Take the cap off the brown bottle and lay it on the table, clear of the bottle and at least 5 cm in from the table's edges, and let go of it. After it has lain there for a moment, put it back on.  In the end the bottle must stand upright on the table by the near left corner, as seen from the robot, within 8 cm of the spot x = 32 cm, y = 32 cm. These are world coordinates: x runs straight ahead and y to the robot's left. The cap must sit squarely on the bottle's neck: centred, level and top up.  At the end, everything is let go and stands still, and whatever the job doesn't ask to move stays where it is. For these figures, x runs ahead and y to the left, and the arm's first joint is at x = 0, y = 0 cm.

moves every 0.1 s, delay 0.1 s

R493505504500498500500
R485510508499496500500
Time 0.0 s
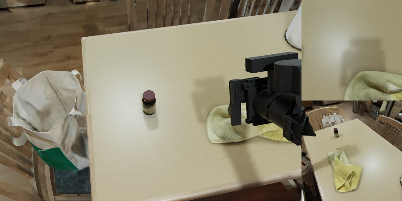C556 R558639334488564576599498517074

R475518513498493500500
R467527517496491500500
R468529517496492499500
R467530517497492499500
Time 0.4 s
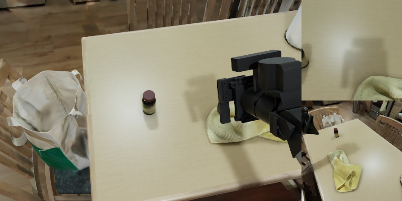C556 R550643339482565574597498525074

R466529518497492500500
R465530518497492500500
R465532519496493499500
R464530519497493500500
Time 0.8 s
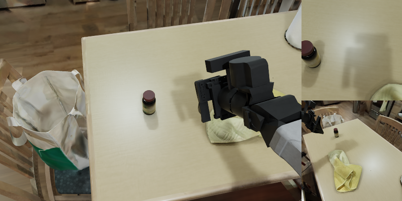C556 R539652344477568570594498533074

R463526520498493500500
R463522521499494501500
R462521522500494501500
R462522521499494501500
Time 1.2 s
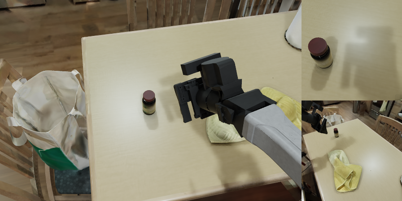C556 R528660350473570566592499540074

R464523520499495501500
R467522517498495501500
R472519514498496501500
R476516511498497501500
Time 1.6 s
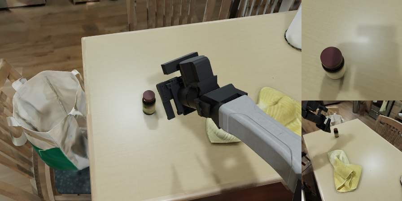C556 R519667356469571563589499545074

R481513508
R483512506498498500500
R485512504
R487512504
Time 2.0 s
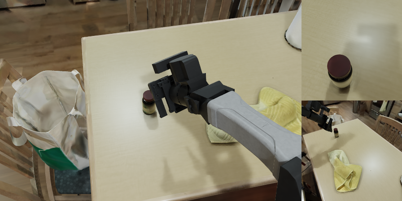C556 R514669359468571563588499547074

R489514502498499500500
R489514502
R489514503497499500500
R489512503
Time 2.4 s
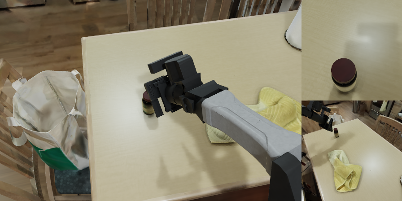C556 R512671360467571562588499548074

R491510502
R494510499
R495510497
R496510497
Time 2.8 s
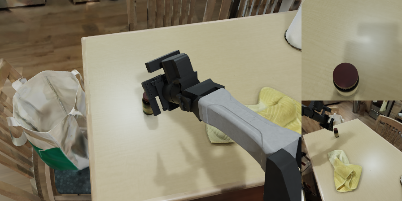C556 R511671361467571562588499548074

R496510497
R496510497
R496509497
R498506498
R499502499
hold
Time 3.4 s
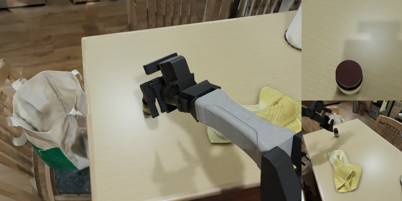C556 R510673360467573560588500548074

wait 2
R501502499
R501502499
R496501506500499500494
R492501514500499500494
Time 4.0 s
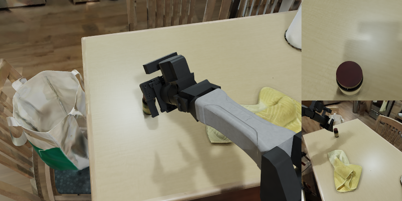C556 R509673361467572560588500548071

R484501525
R482502529
R486502521
R489506515
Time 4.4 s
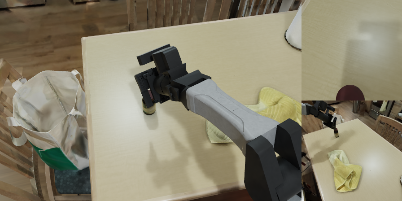C556 R503673371465571561587501549069

R491508511
R490509512
R494508507
R497510502
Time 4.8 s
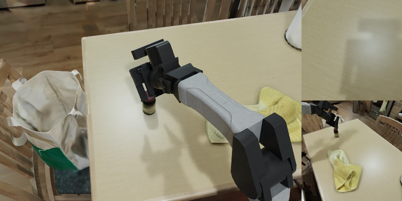C556 R500675375466572561587501549069

R499511500
R499511501
R498512501
R498511502
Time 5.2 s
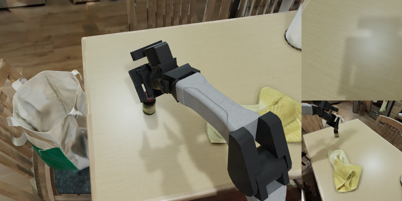C556 R500677375466573560587501549069

R498511502
R499512502
R499512501
R499512500
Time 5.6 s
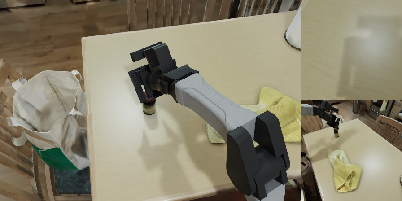C556 R500678375466572560587501549069

R500511499
R500509500
R500509499
R500509499
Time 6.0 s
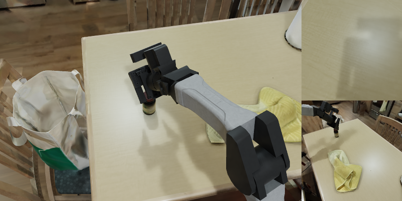C556 R500678375466572560587501549069

R500509499
R500507499
R500504500
hold
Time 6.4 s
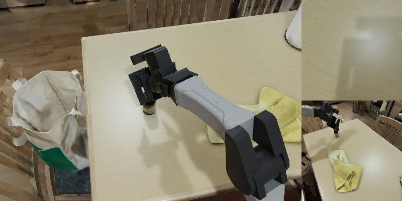C556 R500681375466573560587501549069

hold
hold
R500499500500499499460
R500500500500499499460
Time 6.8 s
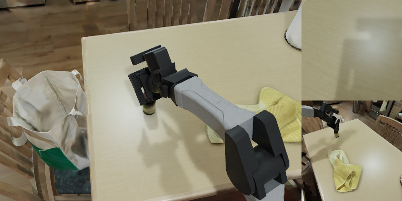C556 R500681375466572560587501549054

R500500500500499499473
R500500500500500499491
R501500500500500500492
R501499500500500500492
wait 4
R501491500
R501483500
R501466496
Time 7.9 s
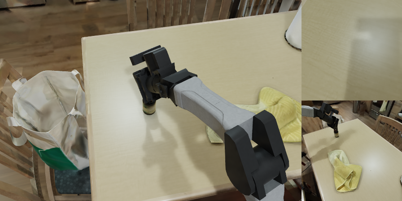C556 R500680375466573559587501549036

R501450493500499500490
R504455478500498500490
R506463464501497500490
R508472451501496500490
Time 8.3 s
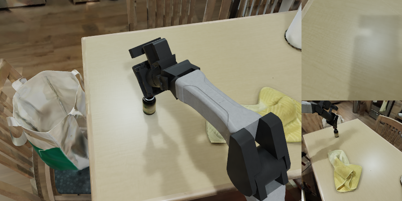C556 R501672371466574559587500550036

R505477463501497501490
R503480468503497502490
R504484469504497503490
R507488459504496502490
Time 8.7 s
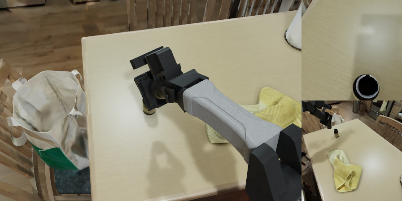C556 R503671358465576555585500553036

R501483471505496503490
R498487477507496504490
R498495479507497505490
R503508471505496504490
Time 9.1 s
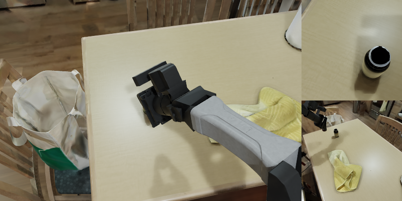C556 R505673346463576553583500556036

R500502480505497504490
R497505488506498504490
R494507494508498506490
R496517491507498505490
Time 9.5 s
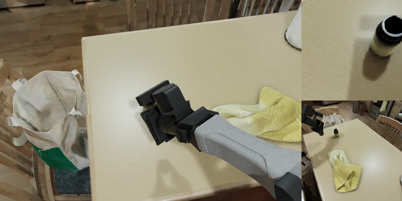C556 R507682338463577551581500559036

R496510494506498505490
R494509497507498505490
R492508501508498506490
R493513498507498505490
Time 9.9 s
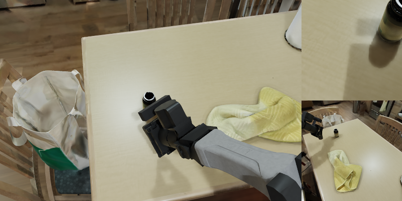C556 R508691334461577551580500560036

R495514498506499504490
R494509501505499504490
R494508503505499504490
R495506504504499503490
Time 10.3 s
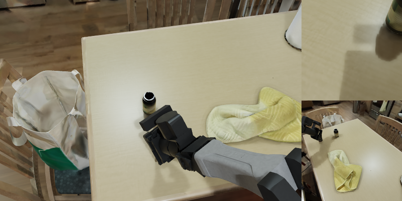C556 R508697332460575552579500561036

R495506503503500503490
R496506503503500502490
R497506502503500502490
R497506501502500502490
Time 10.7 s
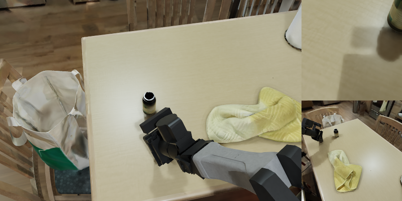C556 R507700332459574553579500561036

R497506501
R497503501
R497501501
R497500501
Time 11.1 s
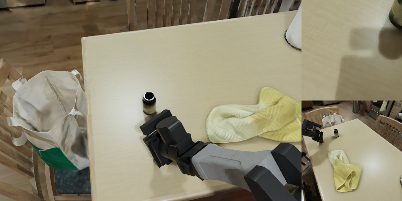C556 R507701333459574554579500561036

R498500500
R498500500
hold
hold
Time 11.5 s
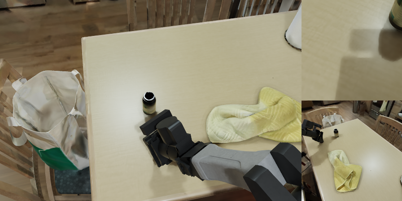C556 R507701333458573554579500561036

hold
R499500499500500500516
R499500499500500500516
R499500499500499500513
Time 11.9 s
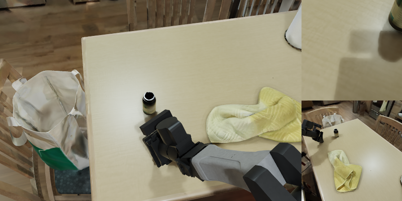C556 R507701333458573554579500561055

hold
hold
hold
hold
R502490499500500500522
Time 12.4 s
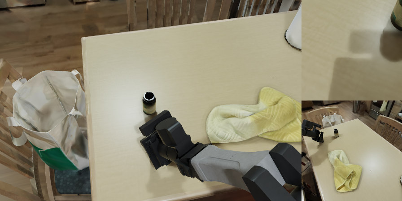C556 R507702333458573554579500561052

R503480498500500500522
R504460501500501500512
R505441505
R503431524502504502500
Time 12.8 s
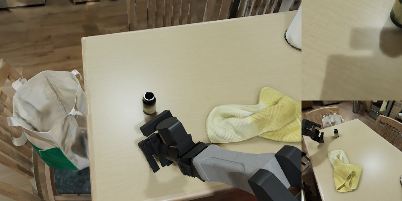C556 R507696331459574553579500561075

R504433538502507502500
R509452541500508500500
R512473532497507497500
R511493521494505495500
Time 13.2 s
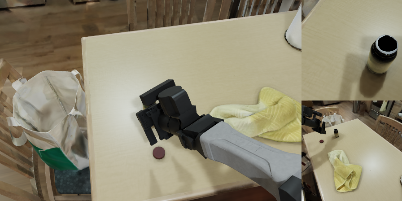C556 R506675347458567561583500556074

R510502513493504495500
R509500510495503496500
R508493511497503498500
R506490513499503499500
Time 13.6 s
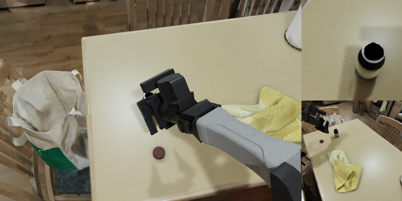C556 R507676350462572558584500554074

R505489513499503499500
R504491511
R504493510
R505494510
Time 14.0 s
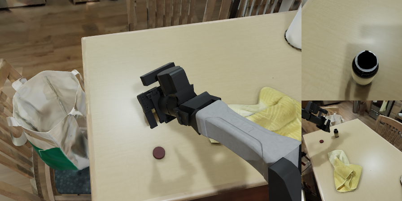C556 R507674353463572559585500553074

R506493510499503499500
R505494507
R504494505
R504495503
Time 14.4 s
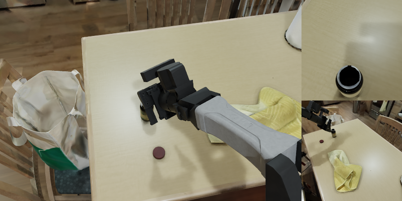C556 R508674355464572559586500552074

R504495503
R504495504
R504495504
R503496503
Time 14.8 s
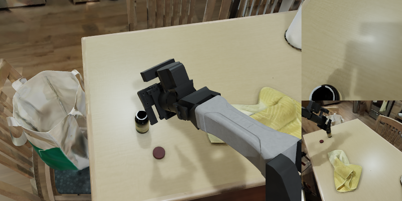C556 R508673355464573559586500552074

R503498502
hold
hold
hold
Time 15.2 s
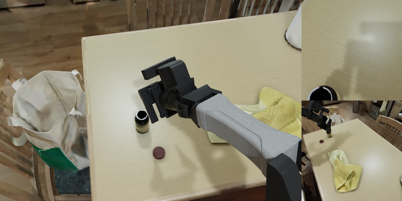C556 R509673356465573559586500551074

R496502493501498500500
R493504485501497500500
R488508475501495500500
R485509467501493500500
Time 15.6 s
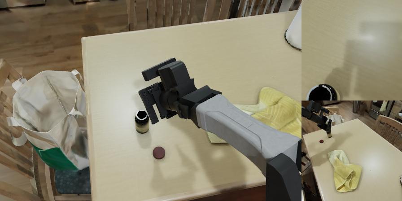C556 R509676353465574557586500552074

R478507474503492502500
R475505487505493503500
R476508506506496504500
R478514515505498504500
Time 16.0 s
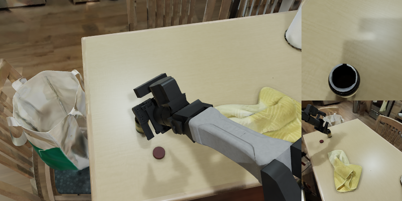C556 R503680347462575555582500557074

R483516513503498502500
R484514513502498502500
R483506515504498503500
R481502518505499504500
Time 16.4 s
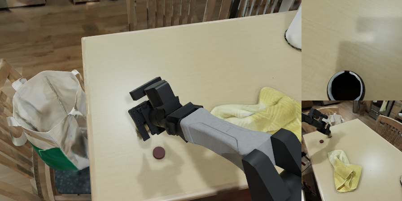C556 R501688350463576553582500557074

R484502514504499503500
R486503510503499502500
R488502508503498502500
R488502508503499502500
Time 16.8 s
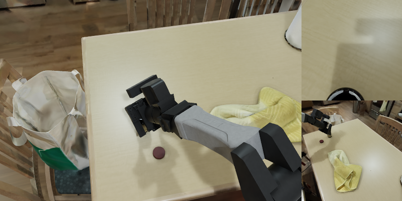C556 R498690354462575554582500557074

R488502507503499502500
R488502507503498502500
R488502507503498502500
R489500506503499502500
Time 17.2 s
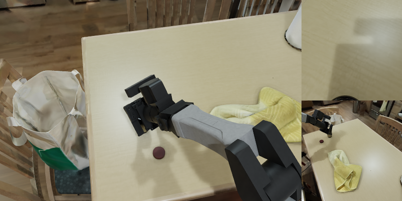C556 R497692356462575554582500557074

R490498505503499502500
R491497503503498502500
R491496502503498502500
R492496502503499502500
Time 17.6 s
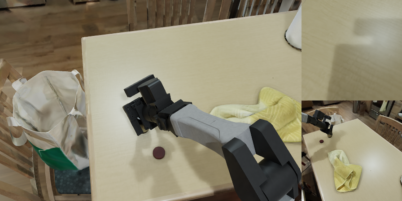C556 R496693356462575555582500557074

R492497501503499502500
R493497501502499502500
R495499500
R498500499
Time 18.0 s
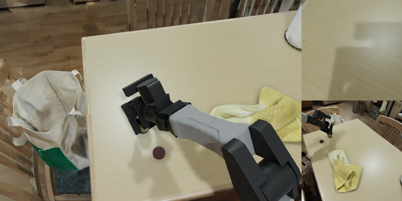C556 R495692357460572556581500558074

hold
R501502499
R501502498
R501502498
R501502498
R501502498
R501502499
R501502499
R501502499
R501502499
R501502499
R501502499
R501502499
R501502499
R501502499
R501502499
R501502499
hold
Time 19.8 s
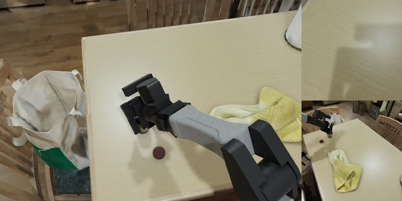C556 R494692357460572556582500558074

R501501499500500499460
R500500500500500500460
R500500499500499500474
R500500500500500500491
